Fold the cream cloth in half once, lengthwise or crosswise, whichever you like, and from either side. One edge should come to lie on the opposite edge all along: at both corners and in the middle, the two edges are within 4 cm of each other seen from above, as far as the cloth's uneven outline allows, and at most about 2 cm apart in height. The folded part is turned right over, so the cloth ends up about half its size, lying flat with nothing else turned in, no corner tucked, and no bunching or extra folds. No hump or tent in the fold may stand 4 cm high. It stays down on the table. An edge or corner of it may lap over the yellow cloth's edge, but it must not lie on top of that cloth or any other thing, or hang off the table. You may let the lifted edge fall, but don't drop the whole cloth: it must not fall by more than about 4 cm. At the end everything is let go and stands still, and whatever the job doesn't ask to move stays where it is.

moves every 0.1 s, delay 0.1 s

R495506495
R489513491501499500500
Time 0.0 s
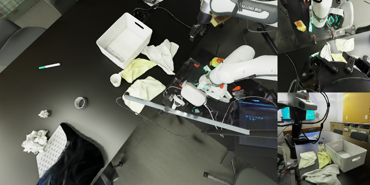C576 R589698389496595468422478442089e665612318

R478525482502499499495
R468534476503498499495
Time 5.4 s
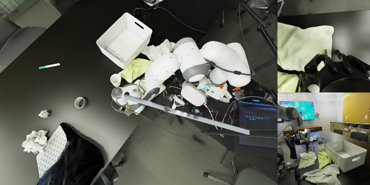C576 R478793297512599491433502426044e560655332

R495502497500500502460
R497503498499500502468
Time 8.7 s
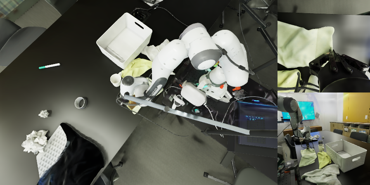C576 R475776300487596475433473431009e568639343

R563433539492499512491
R567444543495499510491
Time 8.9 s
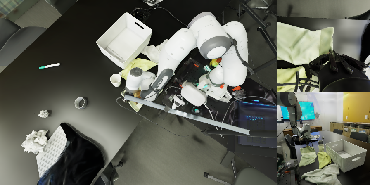C576 R481767304480593468434463434009e575631351

R568452545497499509491
R570464549500499506491
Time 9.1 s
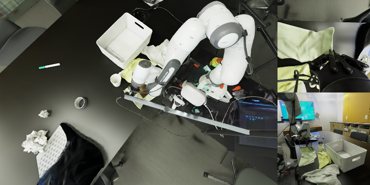C576 R486760308475590465435457437009e581626357

R570473550502500504491
R570486552504500502491
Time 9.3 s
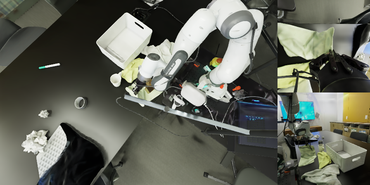C576 R496753316470587462436452440009e592620365

R569495552504500501491
R567507551504500499491
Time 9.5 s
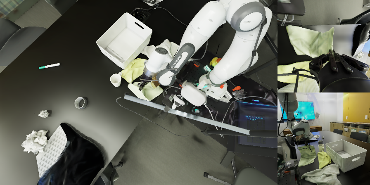C576 R504751324468587462436451441009e601617369

R564515549503500499491
R559525546502501498491
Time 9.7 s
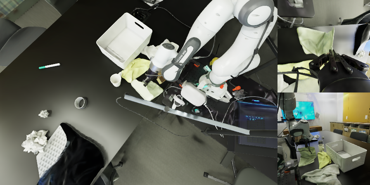C576 R513752332468587463435451441009e608615373

R554532541
R547539534499500499491
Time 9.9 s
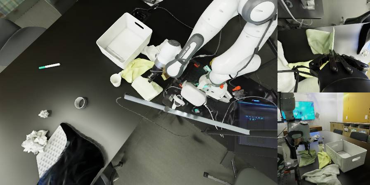C576 R520755338468588465434453442009e612615376

R541545530498499499491
R533548523497499499491
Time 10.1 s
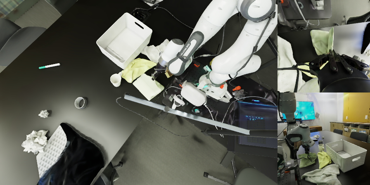C576 R529762346469589466432454443009e614618382

R525548517497498499491
R517543509497498500491
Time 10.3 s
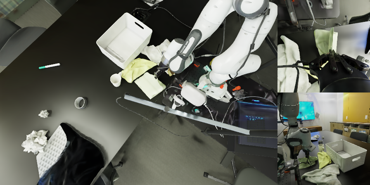C576 R535769351469589465430454445009e613622388

R510538505497497500491
R502529503498497500491
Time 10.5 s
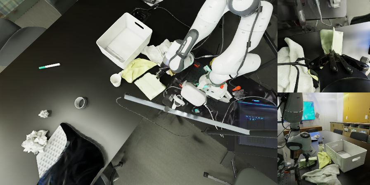C576 R539776352470588464429454446009e612628394

R498523503498497501491
R495514503499497501491
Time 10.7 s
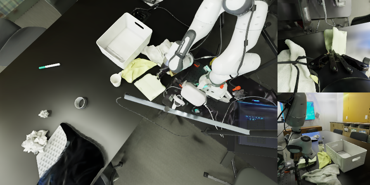C576 R540780353471588463429454446009e610632397

R494509503500497501491
R494504503500497502491
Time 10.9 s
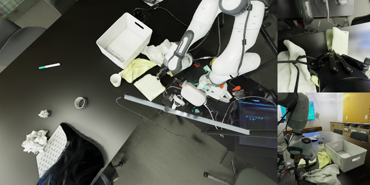C576 R540784353471588462429454447009e609635400

R494500503501497502491
R495498502501497502491
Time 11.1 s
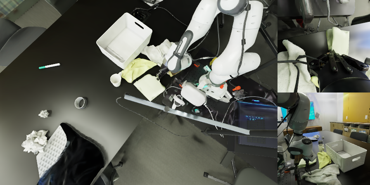C576 R540785353471588462429453448009e608636400

R496498503501497501491
R496498503501497501491
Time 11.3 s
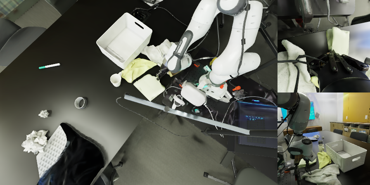C576 R540785353471588462429453448009e608637401

R496498503501496501491
R497498502501497501491
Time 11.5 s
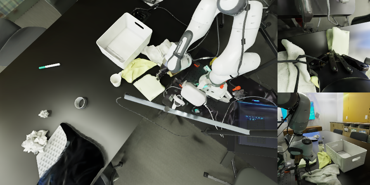C576 R539785353470588462429453447009e608637401

R499498501
hold
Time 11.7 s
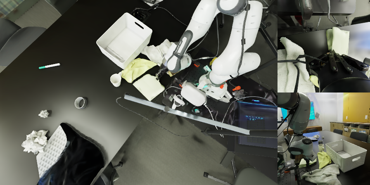C576 R539785353470588462430453446009e608637401

hold
hold
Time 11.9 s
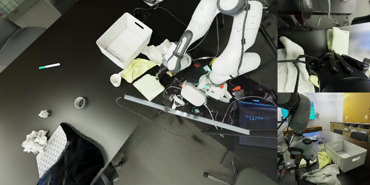C576 R538785353470588462431453446009e608637401

R502499501
R502499501
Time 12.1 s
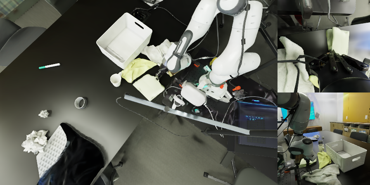C576 R538785353470587462431452445009e608637401

R502499501
R501499501
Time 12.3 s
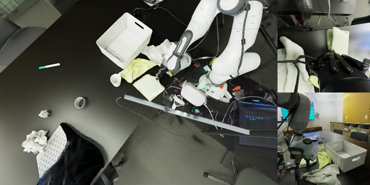C576 R539785353471587461431453445009e608637400

hold
hold
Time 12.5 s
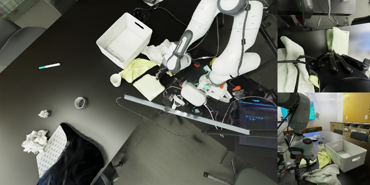C576 R539784353471588462431453445009e608636400

R501500500500500500522
R501500499500500500522
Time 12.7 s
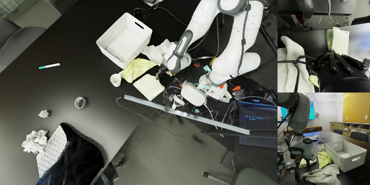C576 R539784354471588462431453445009e608636400

R501500499500500500522
R501500499500500500513
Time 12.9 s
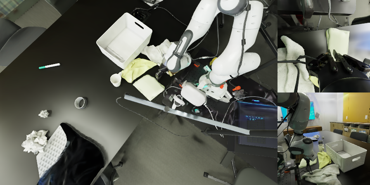C576 R539784354471588462431453445018e608636400

hold
hold
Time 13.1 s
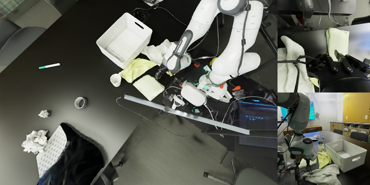C576 R539784354471588462431453445031e608636400

hold
hold
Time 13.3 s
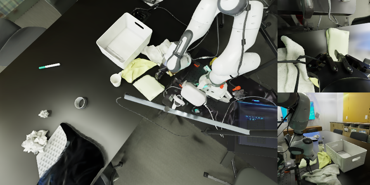C576 R539784353471588462431453445031e608636400

hold
hold
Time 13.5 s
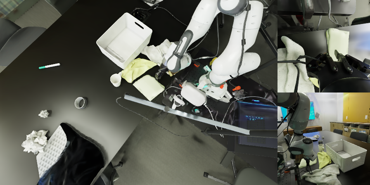C576 R539784353471588462431453445031e608636400

hold
hold
R501492506501501498519
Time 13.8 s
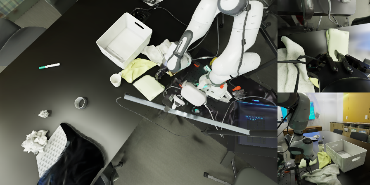C576 R539784353471588462431453445031e608636400

R502484511503501497519
R503471519505501494540
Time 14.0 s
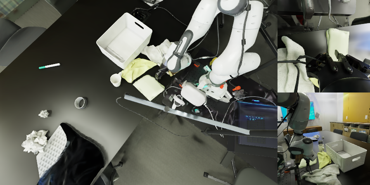C576 R539784354471588462431453444039e608635399

R504459524507501492537
R506455526508501491536
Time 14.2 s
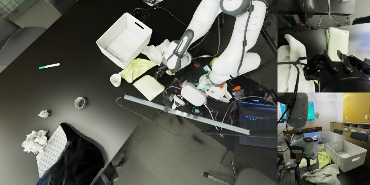C576 R539783355472588463431454444053e609633397

R509456527509501490527
R511464523508501491517
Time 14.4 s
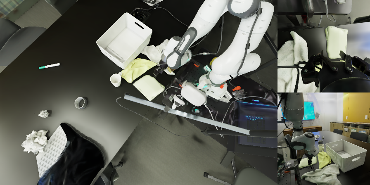C576 R538775359476591465430459442077e612623388

R511472519507502493508
R509481512504502495500
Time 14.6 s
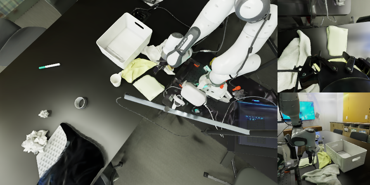C576 R539771362479592468429463440090e613617380

R506487507502502496500
R503492503500502498500
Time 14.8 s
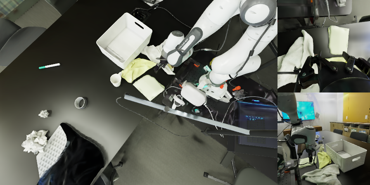C576 R540768365482594471428467439089e615613374

R500495501
R498496499
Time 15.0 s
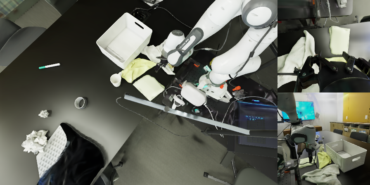C576 R541767366484595473427470439089e615612371

R497497498
R497497498
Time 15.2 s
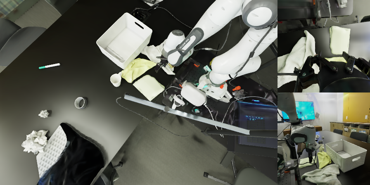C576 R542767366484595473427470439089e615612370

R496497498
R497497498
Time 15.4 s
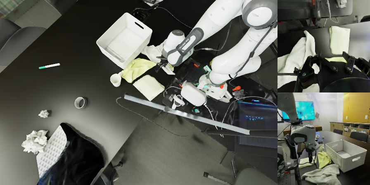C576 R542766366484595473426470439089e615612370

R497498499
R498498500
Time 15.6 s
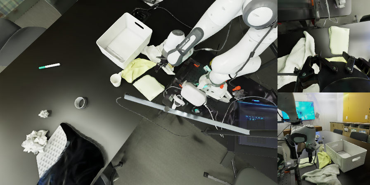C576 R541766365483595472426469440089e616612370

R498499501
R498499501
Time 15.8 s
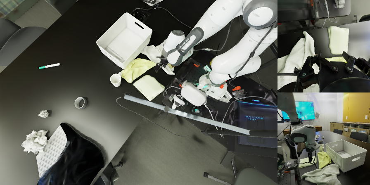C576 R541766365483594472426469441089e616612370

R498499501
R498499501
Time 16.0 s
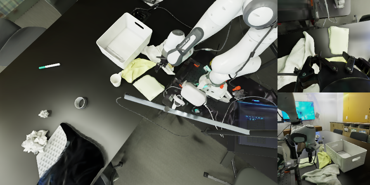C576 R541766365483594472426469441089e616612370

R498499501
hold
hold
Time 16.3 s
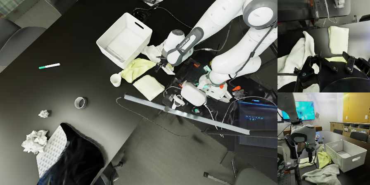C576 R541766365483594472426469441089e616611370

hold
hold
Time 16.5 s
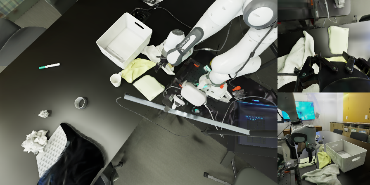C576 R541766365483594472426469440089e616611370

hold
hold
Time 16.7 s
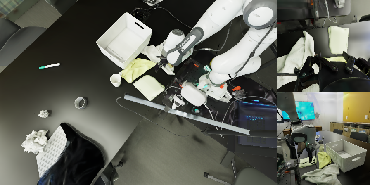C576 R541766365483594472426469440089e616611370

hold
hold
